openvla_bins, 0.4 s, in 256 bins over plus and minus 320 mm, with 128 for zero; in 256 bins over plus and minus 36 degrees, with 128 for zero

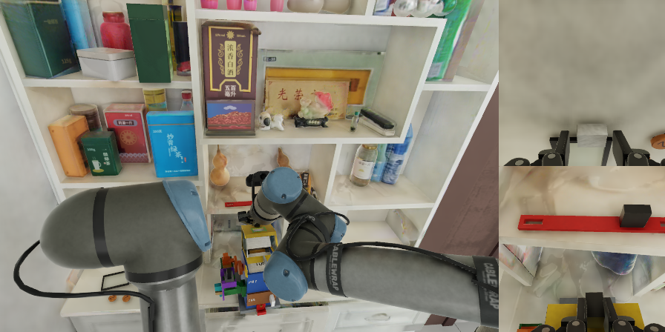R 23 169 816, -14 41 90, 98 -6 18, 17. L -400 378 923, -57 78 24, 31 48 -82, 42. Camera 817, 3 -87 -50

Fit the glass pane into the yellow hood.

128 128 128 128 128 128 0 128 128 128 129 127 127 0
